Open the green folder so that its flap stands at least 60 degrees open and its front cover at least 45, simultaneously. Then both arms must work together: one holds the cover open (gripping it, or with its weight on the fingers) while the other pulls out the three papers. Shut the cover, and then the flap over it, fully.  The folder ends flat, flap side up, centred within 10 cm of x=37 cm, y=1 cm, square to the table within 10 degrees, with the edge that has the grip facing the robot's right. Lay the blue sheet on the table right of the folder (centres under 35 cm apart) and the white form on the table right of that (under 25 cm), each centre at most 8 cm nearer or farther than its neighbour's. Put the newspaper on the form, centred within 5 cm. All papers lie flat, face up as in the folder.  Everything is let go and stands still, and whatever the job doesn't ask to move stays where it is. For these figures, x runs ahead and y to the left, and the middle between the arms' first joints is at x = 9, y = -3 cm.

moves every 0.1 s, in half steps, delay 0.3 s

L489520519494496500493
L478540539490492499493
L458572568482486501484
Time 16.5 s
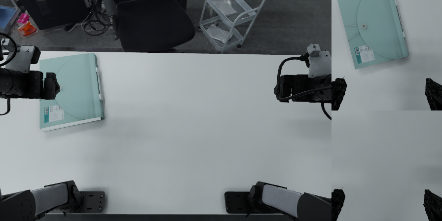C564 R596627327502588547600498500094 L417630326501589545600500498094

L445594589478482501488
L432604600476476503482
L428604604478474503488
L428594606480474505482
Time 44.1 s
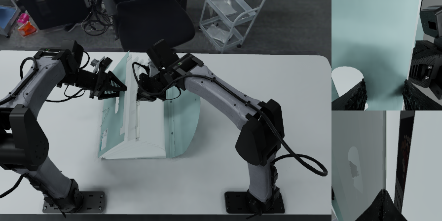C564 R481662338434575498575566503001 L471657340586551500551414501042

R520472501 L514486493499506490490
R536454502 L514486493499506490490
R550444503 L514486493499506490490
R566428502 L514488493499506490490
R578410502 L514488493499506490490
R588398497 L514488493499506490490
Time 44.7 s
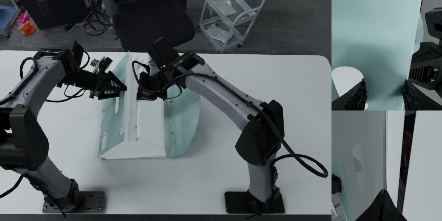C564 R483659338436577497577564502001 L471657340586551500551414501042

R591394489 L512488495498504492490
R601394484501496510500 L510490495498502494490
R609394478501494518500 L508490496
R626400477500494528500 L508490496
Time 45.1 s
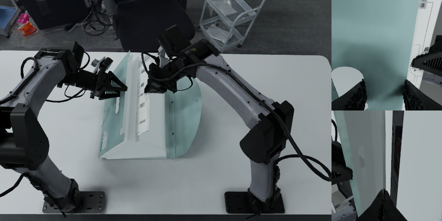C564 R491651341436577498577564501001 L472657339587549499549413501042

R634408476500492534500 L508490496
R630430471500490540500 L508490496
R618448467499488544500 L508492496
R582464465500486538500 L504492498
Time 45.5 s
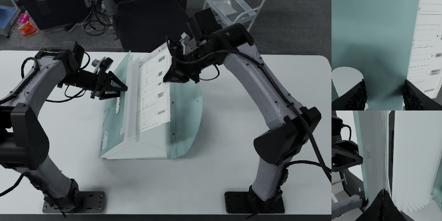C564 R508638343431572501572569500001 L472657339588548499548412500042

R554464465502486534500 L502492498
R522464465504486526500 L500494498
R504468462503488520500 L500494500
R500472466501490516500 L500494500
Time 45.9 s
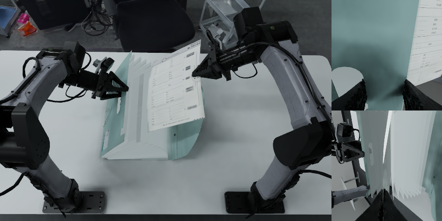C564 R528634345421562501562579497001 L473656339588547498547412500042

R500474468501494514500 L500494498
R502476472501494512500 L500494500
R501476474501496512500 L500494500
R501476478501496510500 L500494500
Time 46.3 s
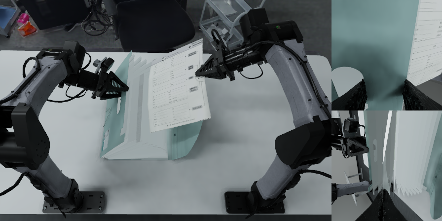C564 R529633343418557499557582501001 L473656339588547498547412500042

R503482484502498506500 L500494500
R502492494 L498494500
L498494500
R502506502 L498494500
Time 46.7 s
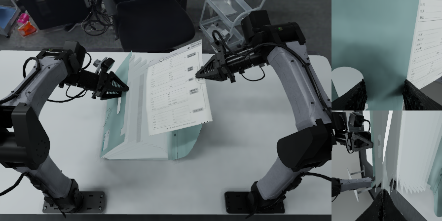C564 R529630340416554497554584503001 L473656339588547497547412500042

R502504502 L498494500
R500504502 L498494500
R500504502 L498494500
R500504504 L498494500
R500504504 L498494500
R500504502 L498494500
R500502502 L500496500
R500504502
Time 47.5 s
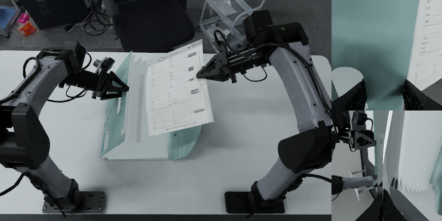C564 R529629339415553497553585503001 L473656339588547497547412500042

R500502502
hold
R500502502
R528502508500512504500
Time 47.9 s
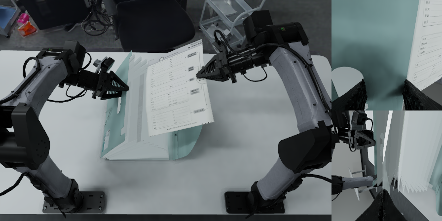C564 R529629339415553497553585503001 L473656339588547498547412501042

R553500513502522506500
R601494522505542514500
R630474532515556521500
R646462534523562525500
R648458541525564525500
R644464540525562525500
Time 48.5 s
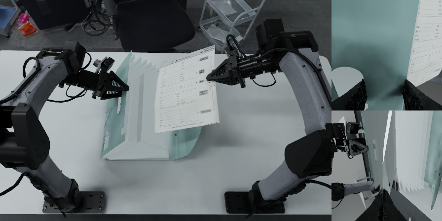C564 R541634341415552507552585490001 L473656339588547498547412501042

R646470538523564525500
R650472531519560515500
R653470527518556503500
R655476517514552495500
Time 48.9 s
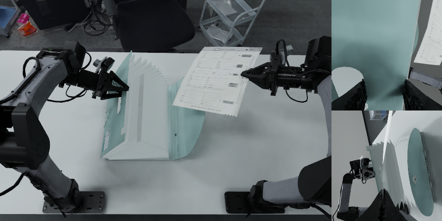C564 R570633345421541546533591474001 L473656339588547498547412501042

R654492503508552492500
R641524480505544488500
R630554461501536486500
R598588442499512484500
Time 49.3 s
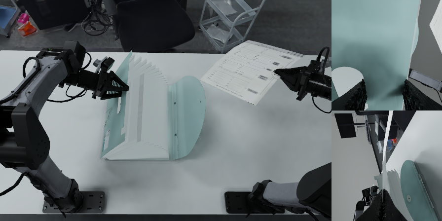C564 R593632347437538568522592469001 L473656339588547498547412501042

R572608428499490482500
R541634416497474486500
R519642407495464490500
R499622408499464490500
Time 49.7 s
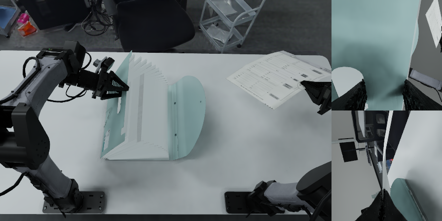C564 R617642338454542578520591463001 L473656339588547498547412501042

R493608413501464490500
R488582431500470492500
R487562445500474494500
R486546457500478498500
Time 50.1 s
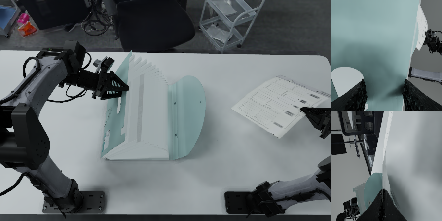C564 R623663325446546571527589463001 L473656339588547498547412501042

R486538463498482502500
R488538465496484506500
R488538465494484506500
R488540465494486508514
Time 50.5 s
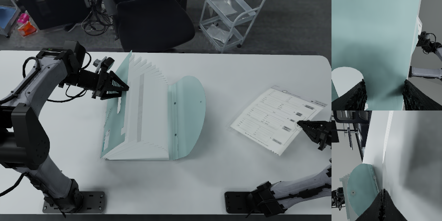C564 R624671320443547567534588468001 L473656339588547498547412501042

R488540467494488508506
R490554469493490510506
R492570469493492510500
R498582470493494510500
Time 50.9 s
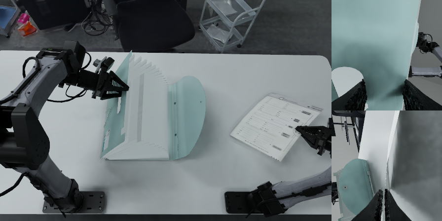C564 R625676317440548564537588470008 L473656339588547498547412501042

R504586472496494504500
R514578471498494500500
R518570469498494500500
R533546454498494500500
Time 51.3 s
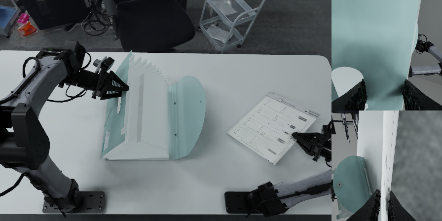C564 R625687313437546563533589468011 L473656339588547498547412501042

R549522443498494498500
R549496445498492498500
R527476451498492506500
R494476468495488514500
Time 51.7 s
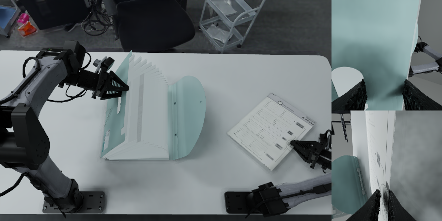C564 R630695308438546563534589468011 L473656339588547498547412501042

R477482481495490518500
R473490488495490518500
R477492491495492518500
R478494491495494516500
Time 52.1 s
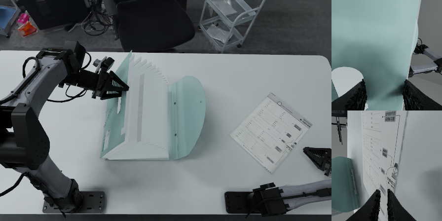C564 R639694303442550565540586469011 L473656339588547498547412501042

R478494491495494516500
R482494493495494514500
R488492495495496510500
R492494498498498506500
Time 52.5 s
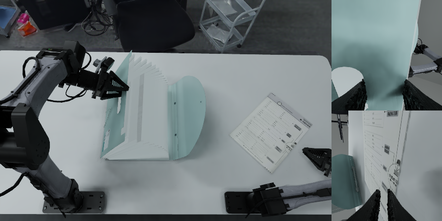C564 R637694302440549563538587470011 L473656339588547498547412501042

R494496500
hold
hold
hold
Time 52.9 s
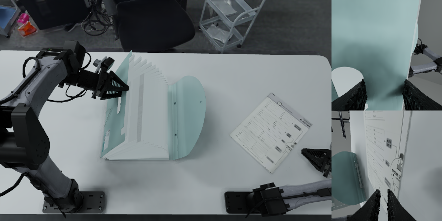C564 R636693301436547561535588469011 L473656339588547498547412501042

hold
R485478519498502498500
R470456538
R444418567496506496507
R437388589497512490507
R434372602497518488508
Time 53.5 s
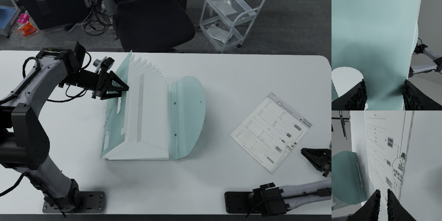C564 R633692302434546559533589468011 L473656339588547498547412501042

R440374609499524488505
R434382606498526492507
R428388602498528496505
R413396591500518496500
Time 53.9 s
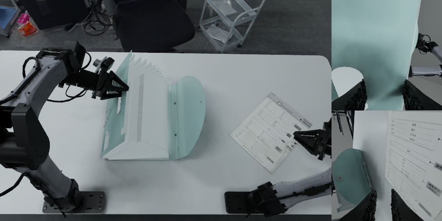C564 R621676314435553555540585465021 L473656339588547498547412501042

R401400582502506496500
R388410570504494496500
R380414561506486494500
R377414553509482488500
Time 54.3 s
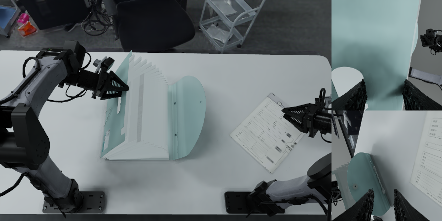C564 R604659326439559553544580460026 L473656339588547498547412501042

R375414549511480487500
R371416549513480487500
R369418549515480487500
R363432548517480489500
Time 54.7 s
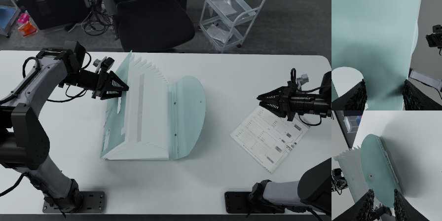C564 R576648332431563536551577462026 L473656339588547498547412501042

R359448550517478491500
R355478552516478493500
R349496553516476497500
R347508551520476499500
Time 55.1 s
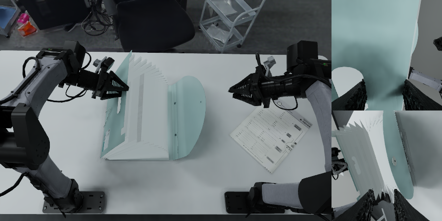C564 R554640332429567522561574472026 L473656339588547498547412501042

R345510553524476503500
R339514551528474506500
R335512553528474508500
R347516553527480512500
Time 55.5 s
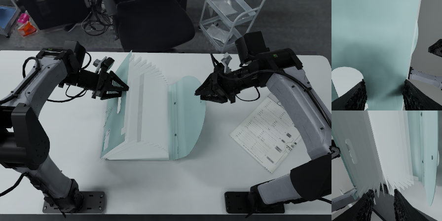C564 R529645331430571502570569482026 L473656339588547498547412501042

R361520552527488514500
R395514550527498516500
R415504553527504516500
R443484557527508518500
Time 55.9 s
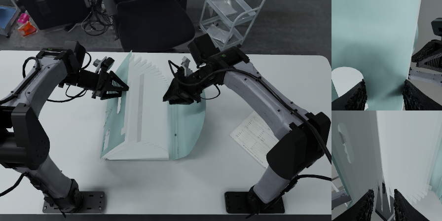C564 R505654331433573489574567495026 L473656339588547498547412501042

R459474556525508517500
R469472552523508517500
R471472548521506517500
R471472546521504517500
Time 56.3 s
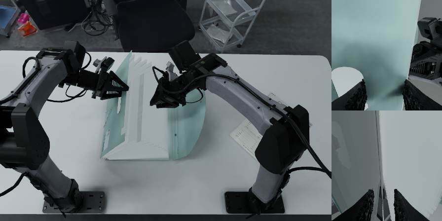C564 R496660331434574489575567498026 L473656339588547498547412501042

R473474545521504515500
R476474541519504515500
R478474537519504513500
R482476531517502513500
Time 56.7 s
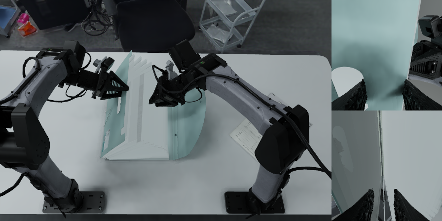C564 R495659333433573491574568498026 L473656339588547498547412501042

R485480525513502511500
R489484517510500507500
R493488510506500504500
R498494506
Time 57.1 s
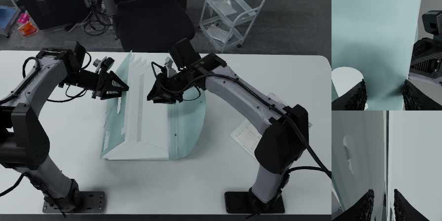C564 R494658336430571495571570500026 L473656339588547498547412501042

hold
R502504498
R502504496
R502504496
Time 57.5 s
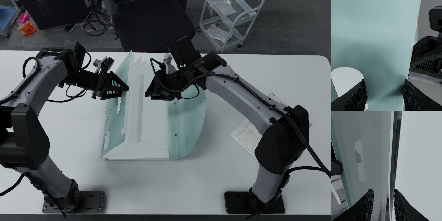C564 R492656338428569498569572503026 L473656339588547498547412501042

R502504496
R502504496
R502504496
R502504496
R502504496
R502504496
R502520496
R504538496
R502556498
R496560500
R478550505
R462548506506500504500
R454542505506500504500
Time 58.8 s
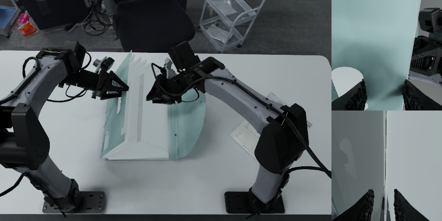C564 R493662336429571496571571501026 L473656339588547498547412501042

R452540499
R456536501
R460536504
R464534502
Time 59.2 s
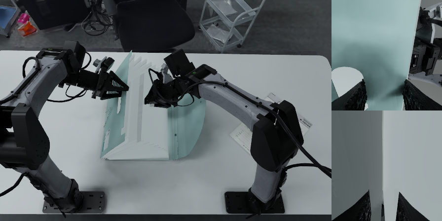C564 R489669337429570497570572502026 L473656339588547498547412501042

R468532502
R474518500
R480508501
R482496501
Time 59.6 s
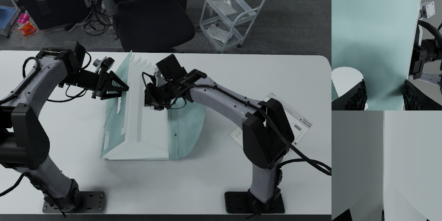C564 R484674337428569497569572502026 L473656339588547498547412501042

R480490503
R480490503
R482490505
R486490505
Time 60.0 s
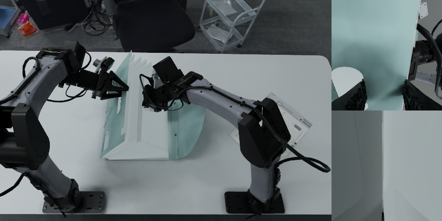C564 R482675336429570497570572501026 L473656339588547498547412501042

R488492505
R488492503
R488494503
R490494501
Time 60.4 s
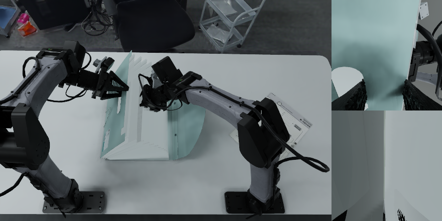C564 R481675336428570497570572502026 L473656339588547498547412501042

R494496502
R498498502
hold
hold
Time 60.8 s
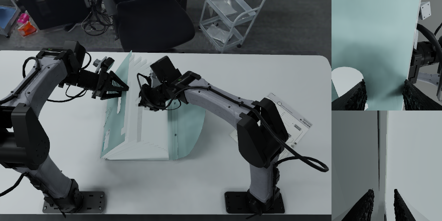C564 R480674337428570498570572503026 L473656339588547498547412501042

hold
R496496502500500500495
R494492502500500500495
R494494500500500500494
R498498496498498498494
R502504494498498498494
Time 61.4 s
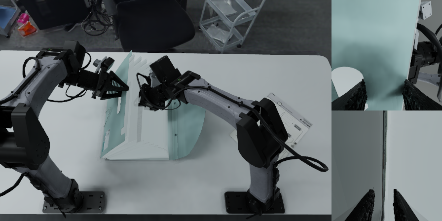C564 R479674337428569499569572503022 L473656339588547498547412501042

R502504494496500498494
R506506492496500498494
R506506492496500498495
R506506492496500498495
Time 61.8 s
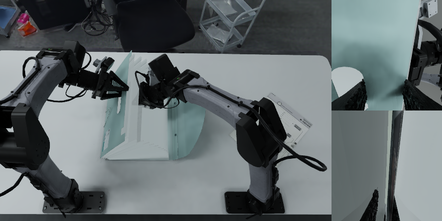C564 R478673338427569499569573504014 L473656339588547498547412501042

R504506492496500498495
R504506492496500498495
R504506492
R502504494
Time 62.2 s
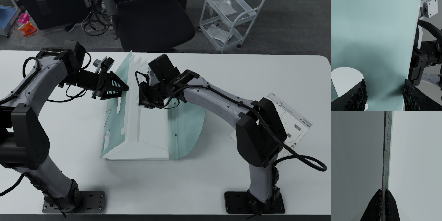C564 R478673338427569499569573504004 L473656339588547498547412501042

R502502494
R502502494
R512490495498498498500
R522474495500498496500
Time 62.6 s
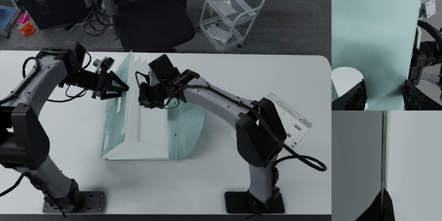C564 R479673338428570499570572503001 L473656339588547498547412501042

R540456496
R558436499
R574416498
R584402507
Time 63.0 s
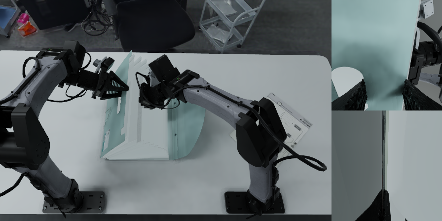C564 R479674337429570498570571502001 L473656339588547498547412501042

R590398507
R588400505
R596400500504498508500
R606398496503496514500
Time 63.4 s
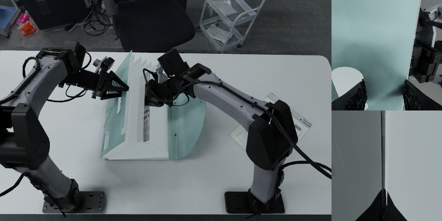C564 R488666337430571497571570501001 L473656339588547498547412501042

R623402493503496524500
R631410490502496532500
R627430483500494538500
R616444477502490542500
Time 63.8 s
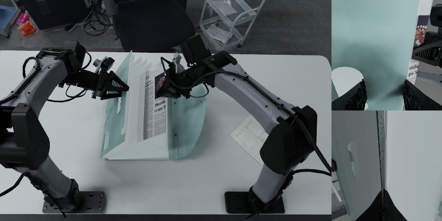C564 R504653340426567499567574500001 L473656339588547498547412501042

R584456475502488536500
R558458471504486532500
R526460471507488524500
R508466472505490518500
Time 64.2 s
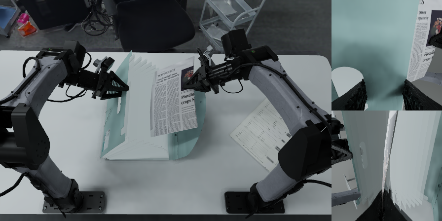C564 R523648342418557501557582497001 L473656339588547498547412501042

R501470476503492512500
R503470480503494510500
R503472482504496508500
R503472486504496508500
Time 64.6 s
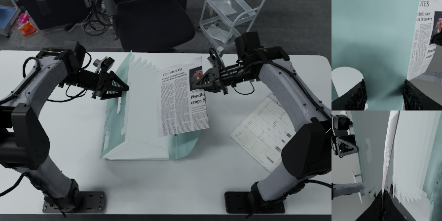C564 R528646341413550498550587500001 L473656339588547498547412501042

R501474488504498506500
R502478492
R502486496
R502494500
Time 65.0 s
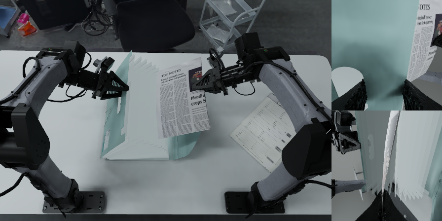C564 R528645339412548497548588501001 L473656339588547498547412501042

R502500504
R502502504
R502502504
hold
